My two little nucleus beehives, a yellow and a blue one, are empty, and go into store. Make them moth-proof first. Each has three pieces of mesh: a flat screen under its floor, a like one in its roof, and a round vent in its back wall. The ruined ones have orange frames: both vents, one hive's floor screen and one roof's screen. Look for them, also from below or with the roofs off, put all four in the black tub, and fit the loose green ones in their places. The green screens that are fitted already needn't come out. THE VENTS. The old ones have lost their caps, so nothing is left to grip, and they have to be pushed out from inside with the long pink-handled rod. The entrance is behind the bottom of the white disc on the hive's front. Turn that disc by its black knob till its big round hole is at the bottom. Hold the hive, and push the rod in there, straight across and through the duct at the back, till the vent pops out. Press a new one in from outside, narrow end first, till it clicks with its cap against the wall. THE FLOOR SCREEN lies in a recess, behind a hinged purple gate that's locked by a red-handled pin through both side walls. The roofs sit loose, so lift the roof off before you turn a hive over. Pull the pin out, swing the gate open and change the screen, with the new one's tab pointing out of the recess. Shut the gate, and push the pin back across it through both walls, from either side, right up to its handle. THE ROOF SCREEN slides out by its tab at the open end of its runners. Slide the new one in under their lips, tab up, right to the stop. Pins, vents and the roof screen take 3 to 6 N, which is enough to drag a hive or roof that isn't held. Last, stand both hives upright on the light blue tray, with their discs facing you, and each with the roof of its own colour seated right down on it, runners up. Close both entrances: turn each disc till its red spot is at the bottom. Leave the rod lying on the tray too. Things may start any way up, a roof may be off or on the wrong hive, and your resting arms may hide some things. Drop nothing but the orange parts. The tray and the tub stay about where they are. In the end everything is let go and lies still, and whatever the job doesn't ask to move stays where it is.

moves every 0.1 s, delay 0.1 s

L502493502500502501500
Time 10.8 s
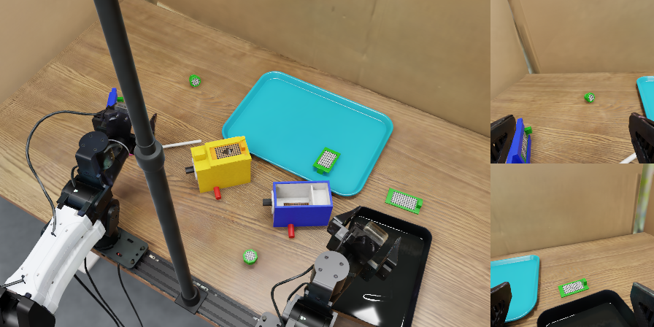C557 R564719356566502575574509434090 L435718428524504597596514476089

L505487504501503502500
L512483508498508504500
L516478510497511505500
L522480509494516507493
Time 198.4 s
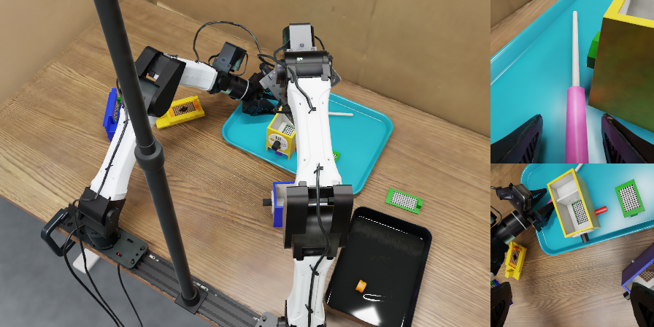C557 R521701415498589546561538430090 L521761469586552497495502400047

L507523499497500502500
L508523499497500502500
L508522499497500502500
L507520500
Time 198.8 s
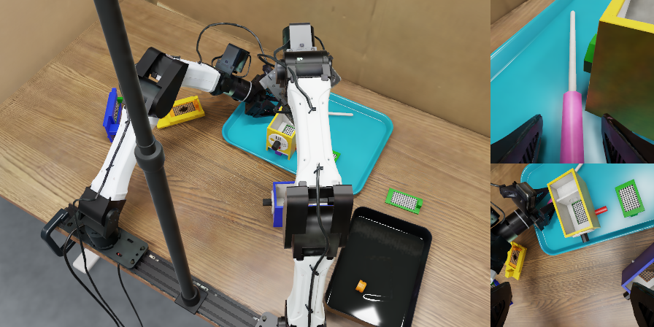C557 R521701415498589546561538430090 L523762468585552496495501400047

L506519500
L504519501
L503520501
L503520501
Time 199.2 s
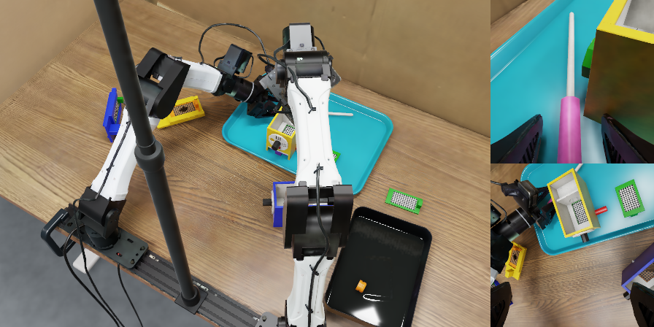C557 R521701415498589546561538430090 L524762468585552496495501400047

L503520501
L502520501498500501460
L502520501498501501460
L501518499498501502476
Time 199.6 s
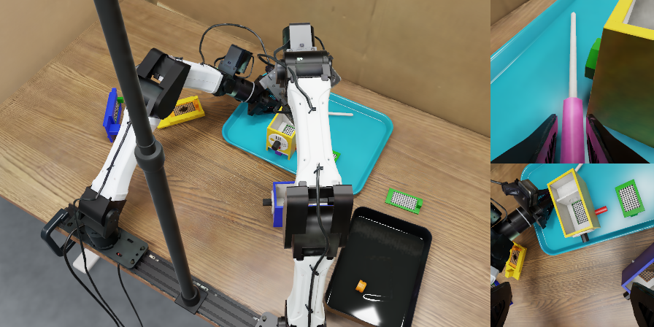C557 R521701415498589546561538430090 L525762468586551497495502400015

L498519498497500503493
L496518495497500503500
L496518495497499503500
L496517495497499504500
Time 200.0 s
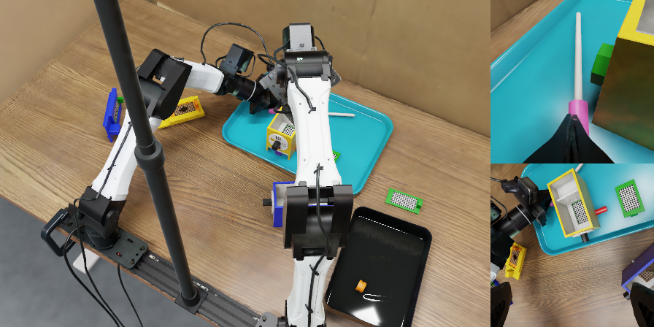C557 R521701415498589546561538430090 L526762469586550497495502400000

L496517495497499504500
L496517496497499504500
L496517495497499504500
L496517496497499503500
L496517496497499503500
L496518495497499504500
L496517495497499504500
L496517496497499504500
L490508498498500502514
L485500501499501501509
L485501499498502502514
L487501497498503502508
L487500501499501502514
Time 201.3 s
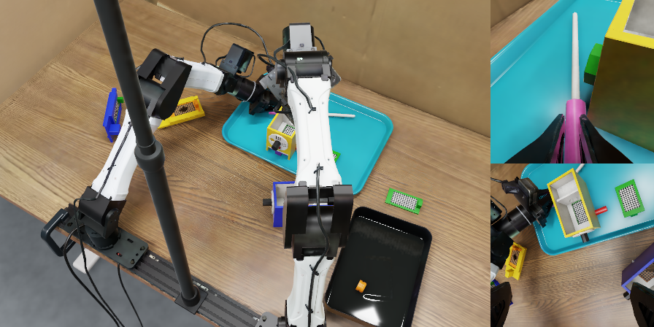C557 R521701415498589546561538430090 L525763467586551493492499400015

L490495505501500501509
L492492507503500499513
L494489509504500498509
L494488510504500498500
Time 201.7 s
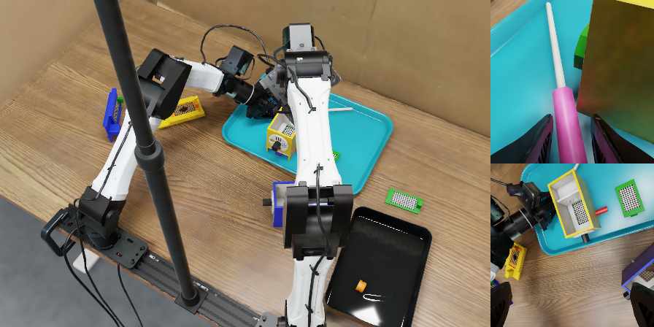C557 R521701415498589546561538430090 L524765466584554490491496400033

L494488510504499498500
L494488510504499498500
L494488510504499498500
L494492509503499497500
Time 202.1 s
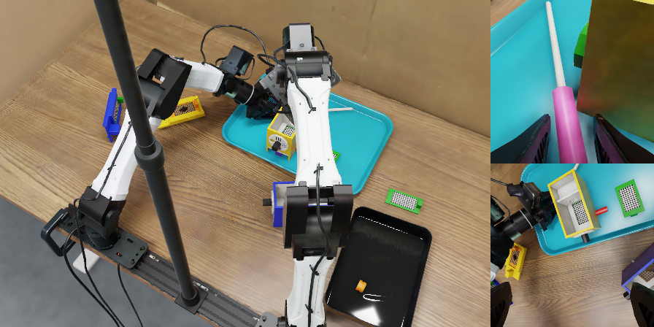C557 R521701415498589546561538430090 L524765466584554490491496400035

L495495508503500498500
L497499504
L499503501
L499505500
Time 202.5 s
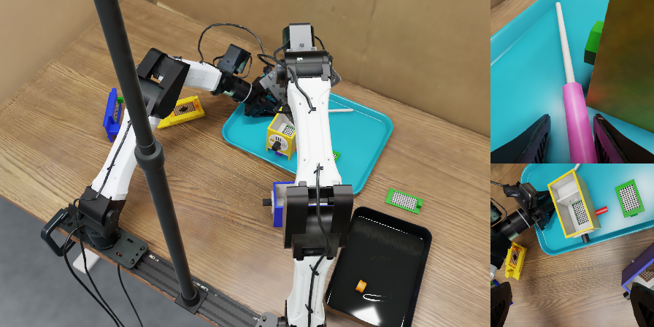C557 R521701415498589546561538430090 L523765468584553492492498400035

L499506500
L499504501
L500502501
hold
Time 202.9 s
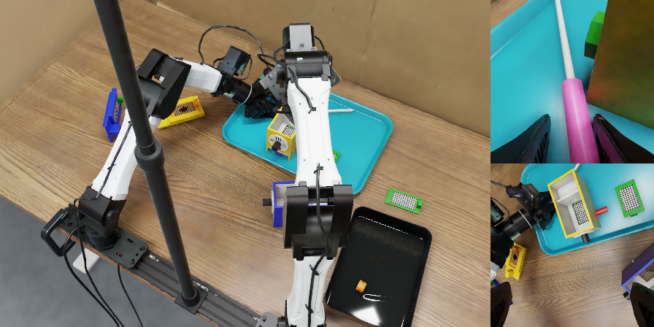C557 R521701415498589546561538430090 L523766468584554492492498400035

L500501501
hold
L499502501
hold
hold
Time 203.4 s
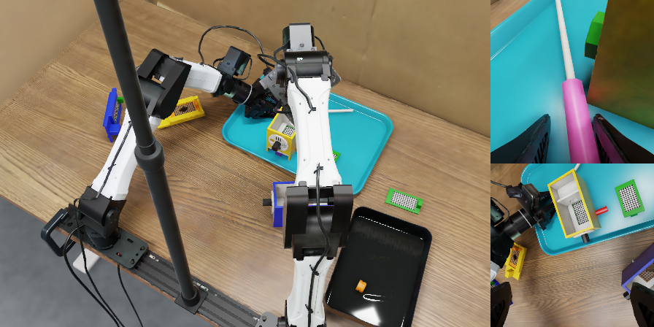C557 R521701415498589546561538430090 L523766468584553492492499400035

hold
hold
hold
hold
hold
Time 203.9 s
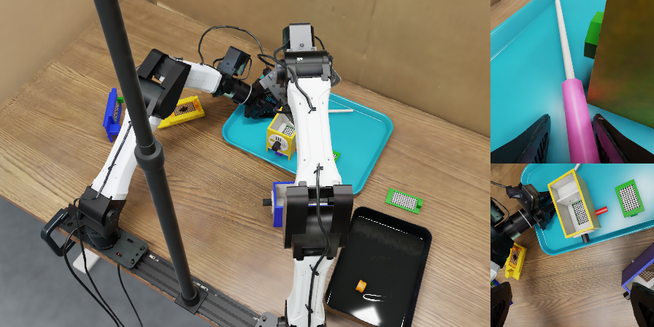C557 R521701415498589546561538430090 L523766468585552492491499400035

hold
L500501501500499500465
L500501501500499500465
L500501499499499500483
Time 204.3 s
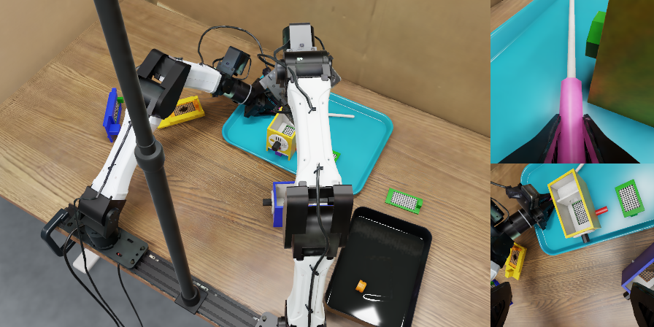C557 R521701415498589546561538430090 L523766468585552492491500400017

L500501499499499500483
L500501499499499501483
L499501499
hold
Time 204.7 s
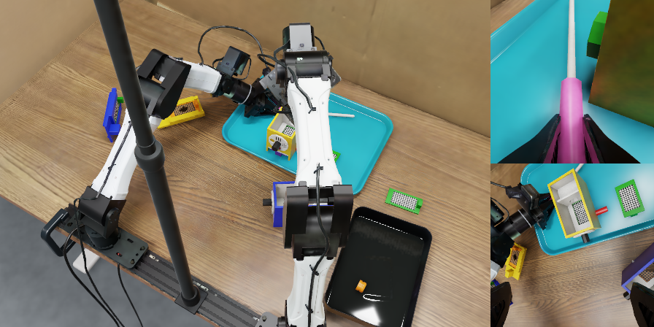C557 R521701415498589546561538430090 L523766468585552492491499400017

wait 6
L502486504502500499490
L505470509504500498490
L505464511504500498490
L505458512505500497490
L504448514507500496490
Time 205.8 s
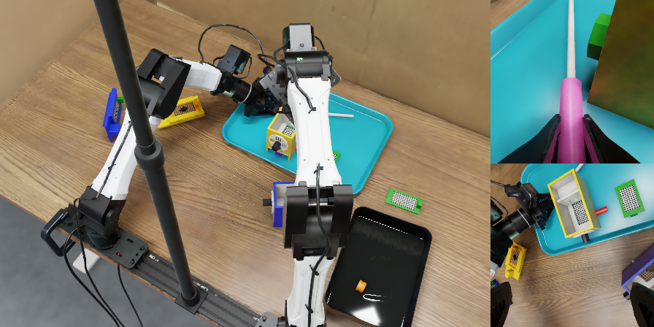C557 R521701415498589546561538430090 L522766468584554491492496400017

L503438515508500495490
L499428517509500494490
L501431517510501493490
L500425517511501491490
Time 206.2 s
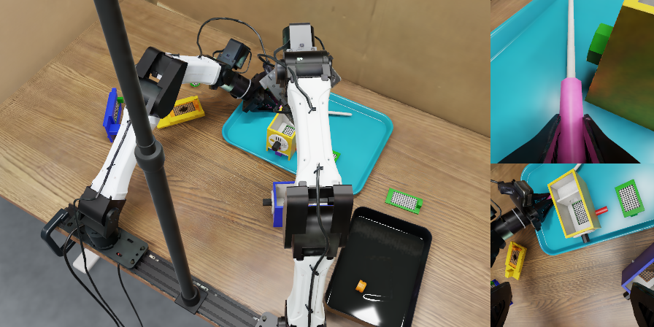C557 R521701415498589546561538430090 L521762469582557490494492401017

L487436514509501493490
L474446511507501494490
L479452511508501493490
L476458512509501493490
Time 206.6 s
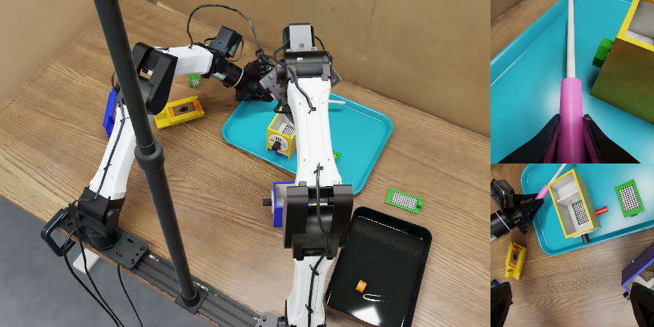C557 R521701415498589546561538430090 L514755472582557493497492400017

L474464511508502493490
L471465511507502493490
L466463516508501492490
L465462517509501492490
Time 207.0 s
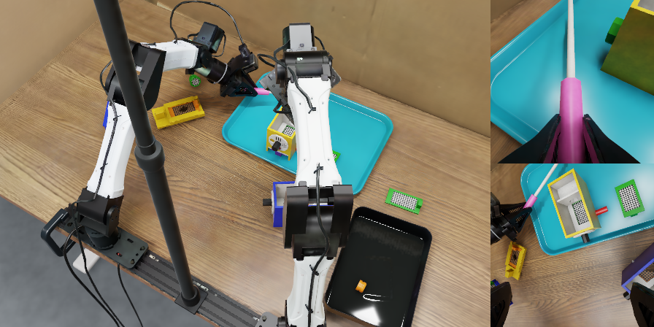C557 R521701415498589546561538430090 L503755477581558496502491400017

L466461516510501492490
L480461510510503492490
L481463512510503492490
L479464515511502493490
